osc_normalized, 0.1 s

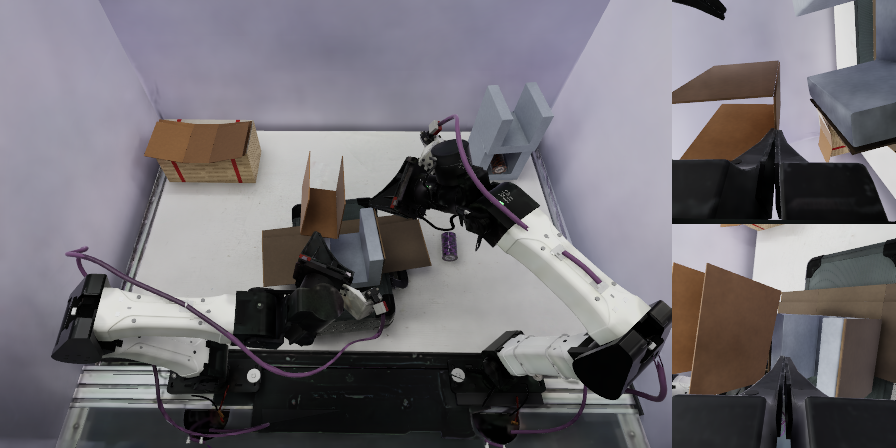R 258 -42 313, 58 65 -50, 12 -67 -73, 0. L 188 69 285, 93 -32 -19, -12 22 -97, 1. Camera -203 21 949, 54 2 -84, 0 -100 -2

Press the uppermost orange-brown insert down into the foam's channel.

[-0.011, 0.014, -0.055, -0.002, 0.011, 0.012, 1.00, -0.036, -0.101, -0.030, -0.004, 0.002, -0.023, 1.00]
